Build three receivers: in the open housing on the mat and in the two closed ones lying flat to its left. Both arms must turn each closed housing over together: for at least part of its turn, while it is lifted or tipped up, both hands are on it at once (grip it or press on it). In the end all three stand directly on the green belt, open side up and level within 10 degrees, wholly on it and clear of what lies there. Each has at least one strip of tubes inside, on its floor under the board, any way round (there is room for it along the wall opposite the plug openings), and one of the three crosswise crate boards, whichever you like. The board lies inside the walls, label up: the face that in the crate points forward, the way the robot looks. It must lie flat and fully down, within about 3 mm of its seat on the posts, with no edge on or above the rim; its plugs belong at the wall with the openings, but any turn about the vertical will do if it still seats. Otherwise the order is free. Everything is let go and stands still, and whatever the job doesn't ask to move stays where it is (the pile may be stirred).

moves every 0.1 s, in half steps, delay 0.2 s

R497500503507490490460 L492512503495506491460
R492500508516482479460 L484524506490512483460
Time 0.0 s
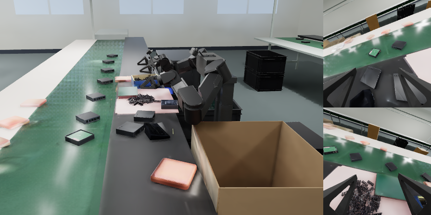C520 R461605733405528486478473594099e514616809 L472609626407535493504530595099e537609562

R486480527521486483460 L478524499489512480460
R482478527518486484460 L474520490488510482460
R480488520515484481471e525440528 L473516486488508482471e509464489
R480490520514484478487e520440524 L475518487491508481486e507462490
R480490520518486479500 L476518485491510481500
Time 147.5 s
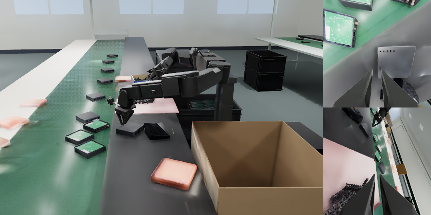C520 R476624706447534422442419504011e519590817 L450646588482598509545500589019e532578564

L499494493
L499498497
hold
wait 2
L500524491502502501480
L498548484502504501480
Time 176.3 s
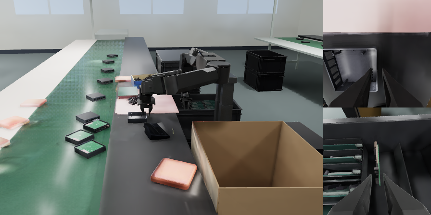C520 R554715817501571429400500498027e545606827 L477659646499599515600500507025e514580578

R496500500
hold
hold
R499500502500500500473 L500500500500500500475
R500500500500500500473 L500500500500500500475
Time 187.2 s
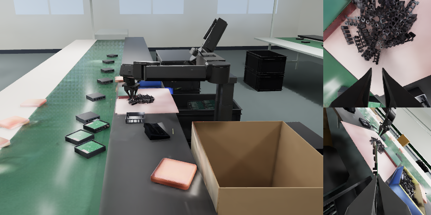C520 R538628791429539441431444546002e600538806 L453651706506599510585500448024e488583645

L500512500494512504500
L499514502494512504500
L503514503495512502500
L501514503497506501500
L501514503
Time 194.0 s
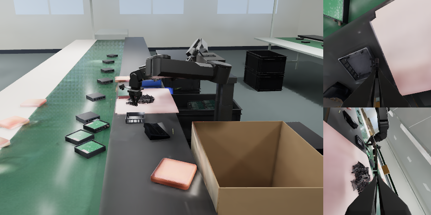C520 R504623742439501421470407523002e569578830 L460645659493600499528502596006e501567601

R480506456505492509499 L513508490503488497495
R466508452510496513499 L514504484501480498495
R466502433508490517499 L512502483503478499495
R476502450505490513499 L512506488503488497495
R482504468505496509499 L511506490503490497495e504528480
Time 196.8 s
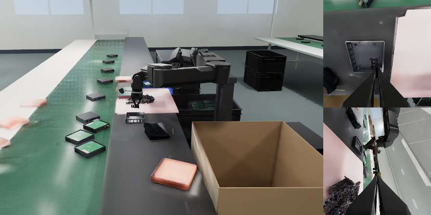C520 R491624716447498415487401510002e532593824 L462647652493600499495500600006e502577594

L499534502
L495524502
L495524502
L495518502
L493512501
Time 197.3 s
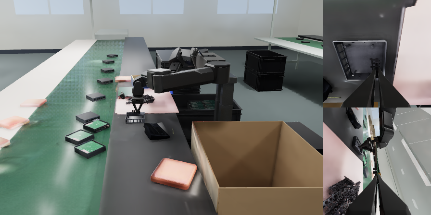C520 R491624716447498415487401510002e532593824 L464656652495600500495500600006e501583594

L491512500
L492516499
L492518499
L490516498
L490512498
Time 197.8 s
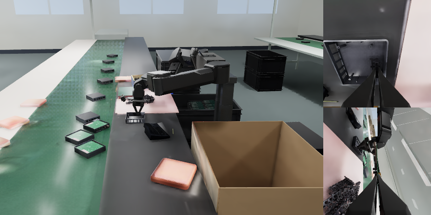C520 R491624716447498415487401510002e532593824 L465659652495600500496500600006e501586594

L490506498
L487502499
L487500499
L488500497
L493500501
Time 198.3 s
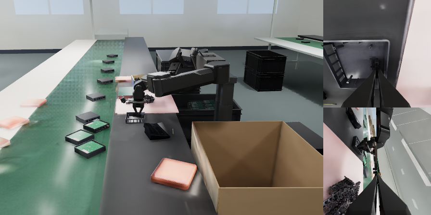C520 R491624716447498415487401510002e532593824 L464660651495600500495500600006e501587594

L497500503
L498498504
hold
hold
hold
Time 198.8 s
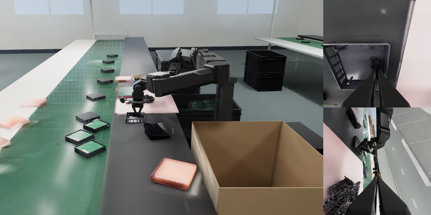C520 R491624716447498415487401510002e532593824 L463660652494600499495500600006e500587594

L497498501500500500514
L497498501500500500508
L498498499499500502506
hold
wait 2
L502480501
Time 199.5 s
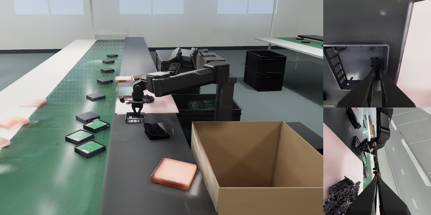C520 R491624716447498415487401510002e532593824 L463660652494600499495500600014e500586595

L502458501
L501436498
L504430495499502506500
R485502474508500501499 L513442486501502513500
R470502449516500503499 L520450474502502516500
R464492427515496505499 L525452468501502518500
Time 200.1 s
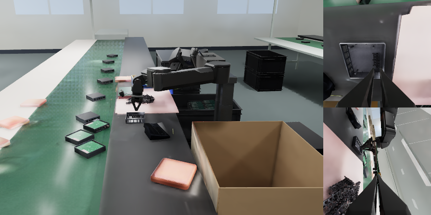C520 R490626715445501416487401507002e530593822 L463649651490599498495501600014e502580593

R475488454507498503499 L518464479499502513500
R475496458510500502499 L517462481500504515500
R466506452517504501499 L518458473499502522500
R463498431517500505499 L523448462499500526500
R481492450507496503499 L519462478500502515500
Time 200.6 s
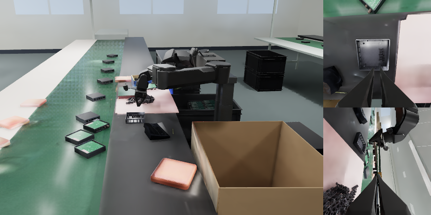C520 R482627702445512417490401493002e516594814 L466641645476597497494501600014e508576586

R477500459510500502499 L519464482500504515500
R464512458516508503499 L518458473499502522500
R461504430515502506499 L525448463499502526500
R483498449507498503499 L519464476500502515500
R479508462507506503499 L512484492502504505500
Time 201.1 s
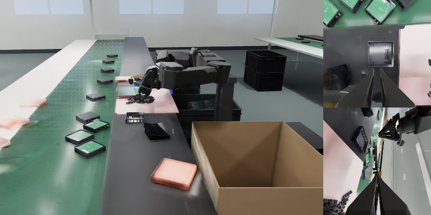C520 R476627687444518419494402481002e502594801 L470631638460592497494501600014e515573579

R472520459511512505499 L504494500
R475522432513508506499 L505496498
R489528427508506506499 L506498496
R488532444506510507499 L506498496
R488538458506510505499 L503498497e504488500
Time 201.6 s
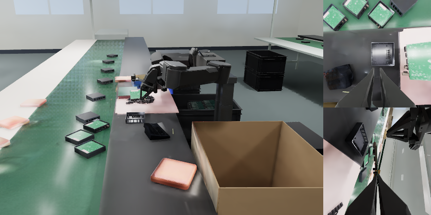C520 R471630675438521425499403474002e490596785 L471630637458591498496501600014e518572576

R497536468505506502499 Le501488503
R497530477 L499494497
R498532484 L499500497
R500532485
R503528488
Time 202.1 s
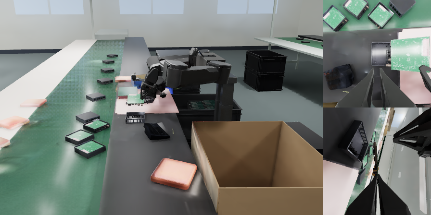C520 R469635666433519428502404473002e485600773 L471629637457590498496500600014e519571575

R502526490
R501526492
R501526492
R503526493
R504522495
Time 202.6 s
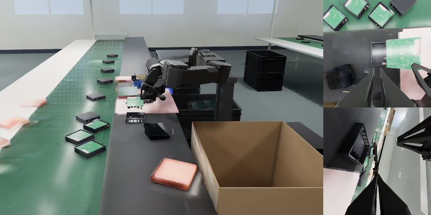C520 R469638663433519428502404473002e484603770 L471629637457590498496500600014e519571575

R504518500
R504516502
R503514503
R503516503
R504514502
R504512502
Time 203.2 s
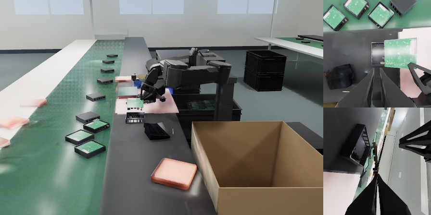C520 R469639662433519428502404472002e483604769 L471629637457590498496500600014e519571575

R502506501
hold
hold
hold
R500510485502500501499
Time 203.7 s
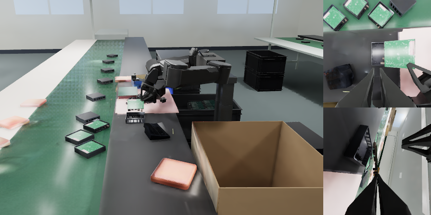C520 R469641662433520429501404472002e483605767 L471629637457590498496500600014e519571575

R502518470
R505520463502500501499
R505516474
R498512484
R497510488
R498508486
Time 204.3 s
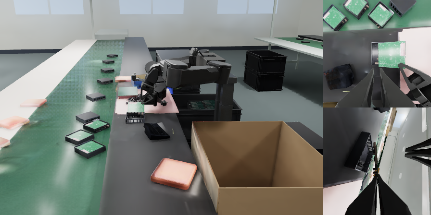C520 R470644656433520429502404471002e482608761 L471629637457590498496500600014e519571575

R500506485
R500504489
R501508494
R499510497
R498510499
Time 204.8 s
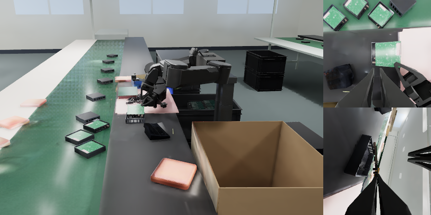C520 R470646653433520429502404471002e481610758 L471629637457590498496500600014e519571575

hold
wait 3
R502502496
R502506495
R503510497
R502512501
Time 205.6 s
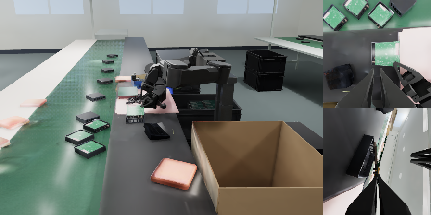C520 R470647652432520429502404471002e482611758 L471629637457590498496500600014e519571575

R499512502
R497512501
R497516501
R497518501
R500512496
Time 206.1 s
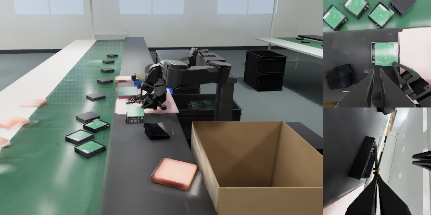C520 R470649652432520429502404471002e482612757 L471629637457590498496500600014e519571575

R499512493
R500512489
R501512487
R501510492
R500506491
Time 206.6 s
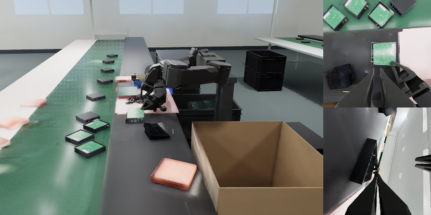C520 R470651650432520429502404471002e482614755 L471629637457590498496500600014e519571575

R498506490
R499506488
R500504489
R498502495
hold
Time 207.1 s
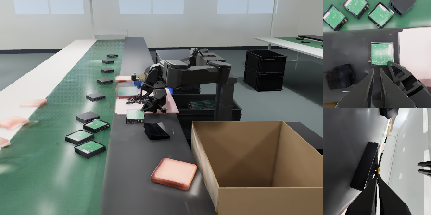C520 R470652647433520429502404471002e482615753 L471629637457590498496500600014e519571575

hold
hold
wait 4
R500500500500500500514 L500500500500500500518
R500500500500498500509 L500500500500500500518
R500500500500498500507 L500500500500500500511
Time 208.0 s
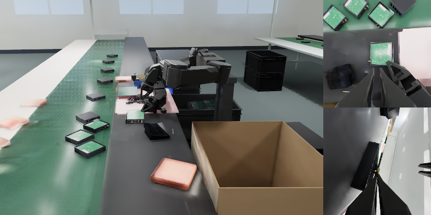C520 R470652647433520429502404471003e481615752 L471629637457590498496500600020e519571575

hold
hold
hold
R508498512 L505496483498506499500
R517494521 L514490464499512497500
R527488527 L516484444498512499500
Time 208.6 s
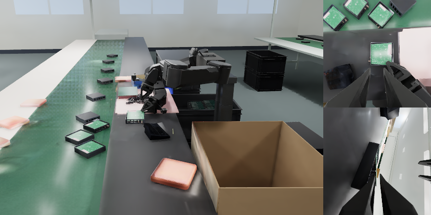C520 R470652647433520429502404471011e482615752 L471629637458591499498500600031e520570575

R536484533 L517486446498514499500
R539466535 L519490456498514499500
R543446532 L517490462498512499500
R535440524 L514492469498510499500
R531434525497498497500 L511492470498510499500
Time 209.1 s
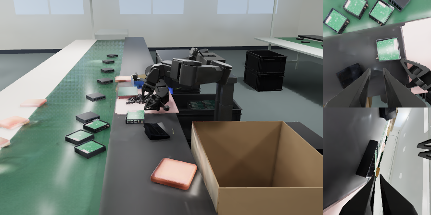C520 R476648654432522430502405469011e482612758 L475626625460592504511500599031e536566565

R532432527500502491500 L512492468498512499500
R529430524499500493500 L508490466498506499500
R522444510497502483500 L508490458498506499500
R515466506500510471500 L507486455498512499500
R506476496500512470500 L509486440501510498500
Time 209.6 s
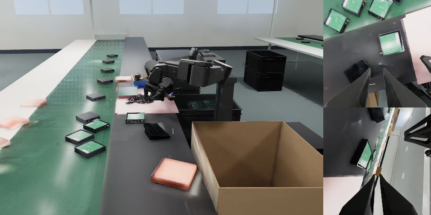C520 R482637659433530432491406468011e481605761 L480624620463593508524501597031e548566559

R501480487500510470500 L506484442500510500500
R499490478499508469500 L506486442500508500500
R489494480500512470500 L507484444498510499500
R483500484501516468500 L508486442498510499500
R483498479500514470500 L506484442500510500500
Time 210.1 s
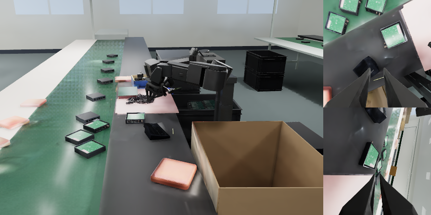C520 R482637659439553441458415467011e480601759 L484621608468594513538500593031e561569555

R486500478501514468500e495482478 L501490459
R483498479501514468500e495478478 L491492476
R482496481502514470500 L494496495
R482500481500514470500 L493496497
R485502480501514468500 L495498498
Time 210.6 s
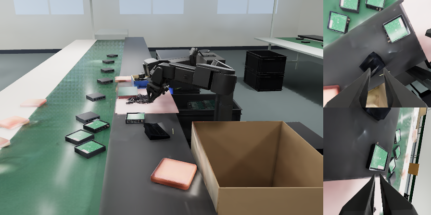C520 R480640655452572450430434472011e479600754 L486619602469594515543499590031e568572553

R485504480502516466500 L493496497
R483504479501516468500e497486477 L495498496
R485506480502514466500e496482479
R481504483505514469500
R481506483503514469500 Le498486504
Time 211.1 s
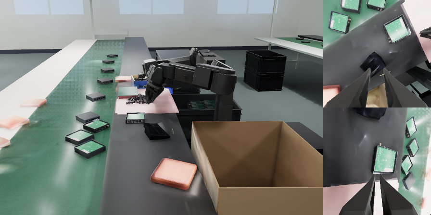C520 R478642652472586457410461480011e479599750 L485619601469594514542500591031e568571553

R487506481502514470500 Le498486504
R488504484501514472500
R493508486502510477500e499488482 L501502503
R493506486501508478500e498484484 L501502503
R489506491505508478500 L502504501
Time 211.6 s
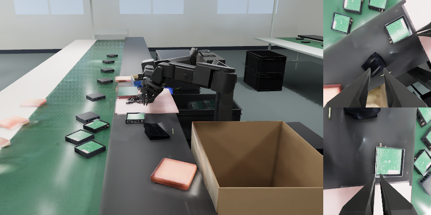C520 R476644648492592461401487489011e478598746 L485618600468594514542501591031e568570553

R490506489503510477500 L502504501
R493504490501506487500
R498500495e500492496
R504498495e499490497
R503500497
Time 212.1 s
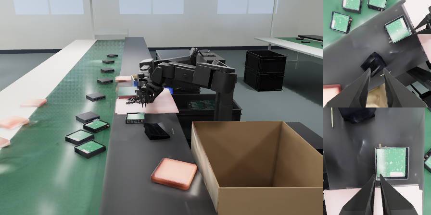C520 R474645647502593463400500495011e478597743 L485619600469594514541500591031e568570553

hold
hold
hold
hold
hold
hold
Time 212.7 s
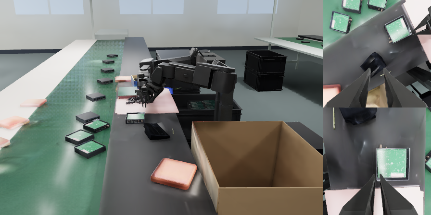C520 R475645647502593463400500494011e478597743 L485619600469594514541500591031e568570553

hold
R502504496500500500522
R501508494500502500522
R502512490500502500513
R503514493
R502516495e500494491
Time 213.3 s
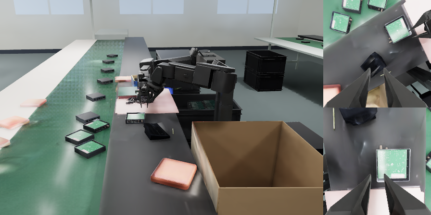C520 R475646645502593463400500495031e478596742 L485619600468594514541501591031e568570553

R501520494e500494491
R500520496
R500508491
R501510492
R501514492
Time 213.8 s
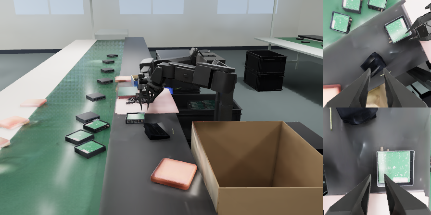C520 R476649644502593463400500495031e478596740 L485619600468594514541501591031e568570553

R501516492499502502500
R501516494
R504520495
R502522495
R503524493
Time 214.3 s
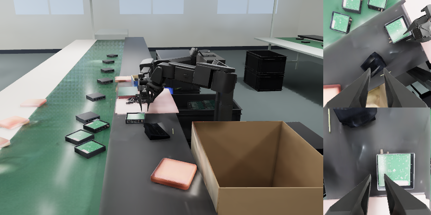C520 R476651642501593462400500496031e478597738 L485619600468594514541501591031e568570553

R500522496
R501522498
R499522497
R502522496
R501520498
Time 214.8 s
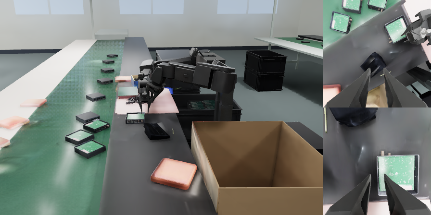C520 R476654640501593462400500496031e478598736 L485619600468594514541501591031e568570553

R500518500
R499518502
R501518503
R502518501
R502518501
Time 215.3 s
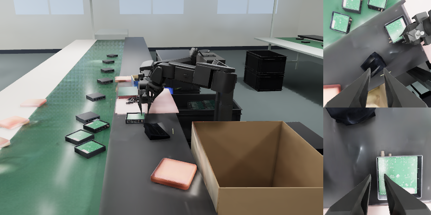C520 R476656640501593462400500496031e478600736 L485619600468594514541501591031e568570553

R502514501
R502512501
R502512501
R501512503
R501512503
R501512503
R500500500
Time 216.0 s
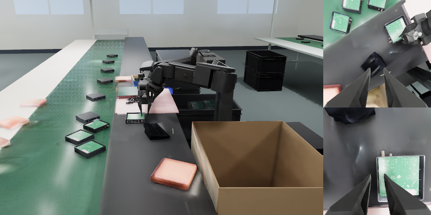C520 R475657640501592462400499496031e478600735 L485619600468594514541501591031e568570553

hold
R500498500
R500496500
R500494500
R499492502
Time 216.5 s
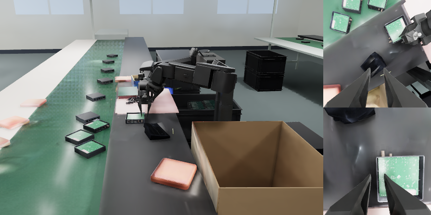C520 R475657640501593462400499496031e478600735 L485619600468594514541501591031e568570553

R500492500
R500492500497500501469
R500490500497500501469
R502490501498500499483
R499492502
R499468502
R500442500
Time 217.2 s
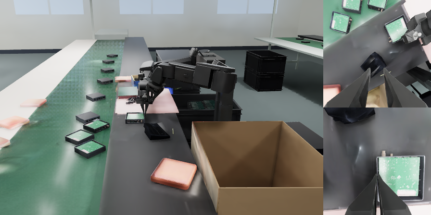C520 R475657640501593462400499496002e478599735 L485619600468594514541501591031e568570553

R502422496
R496414494
R499444497
R501474498
R504492500
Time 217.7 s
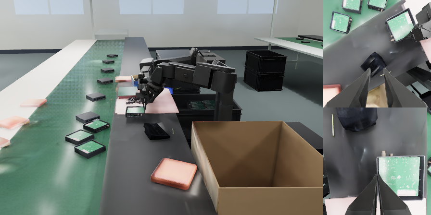C520 R475645639501593463400499496002e478595736 L485619600468594514541501591031e568570553

R502492501
R502492501
R502492501
R499494502
R497494501
R497496501
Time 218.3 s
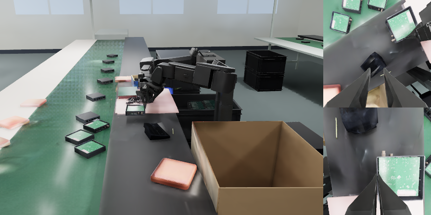C520 R476644639501593462400499496002e478594736 L485619600468594514541501591031e568570553

hold
hold
hold
hold
R478500521500506500499
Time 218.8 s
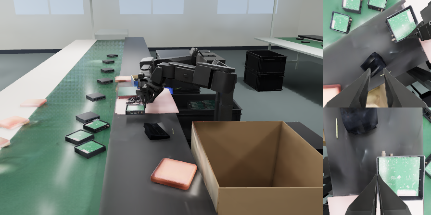C520 R476644640501592462400499496002e478593738 L485619600468594514541501591031e568570553

R455502541500512500499
R443502554502516501499
R443504554502516501499
R448502547500514500499
R449502545500514500499
R441504550500518500499
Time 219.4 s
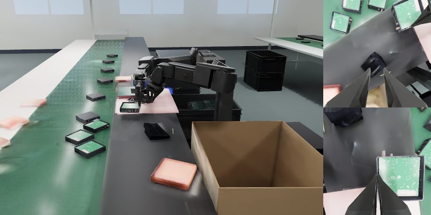C520 R466644650497593463400499505002e478593746 L485619600468594514541501591031e568570553

R440504552500518500499
R442504551500516500499
R440502552500518500499
R440502552500518500499
R443502549500516500499
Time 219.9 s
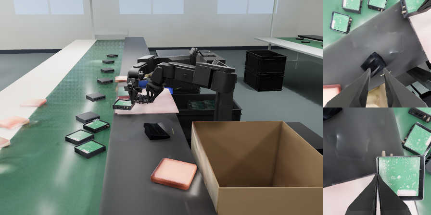C520 R454644662492593463402499518002e479593755 L485619600468594514541501591031e568570553

R440504552500518500499
R437502553500518500499
R440502552500518500499
R439502554500518500499
R439502554500518500499
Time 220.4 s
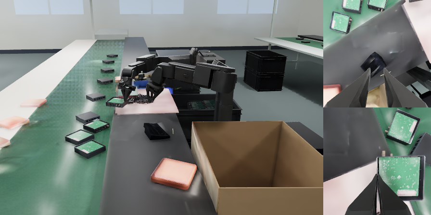C520 R441645674488593465405499530002e480592762 L485619600468594514541501591031e568570553

R442502553500518500499
R441502555500518500499
R438502556498518499499
R439502554500518500499
R439502558500520500499
